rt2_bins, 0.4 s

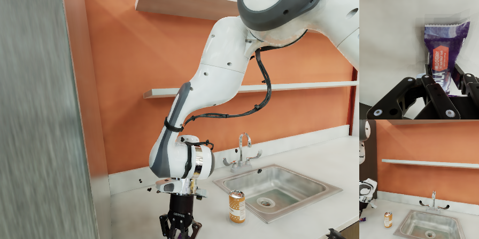R 397 289 130, -26 27 -93, -73 -68 0, 35. Camera -46 429 591, 92 -36 -13, -37 -93 -6

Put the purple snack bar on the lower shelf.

0 129 121 190 129 128 107 254
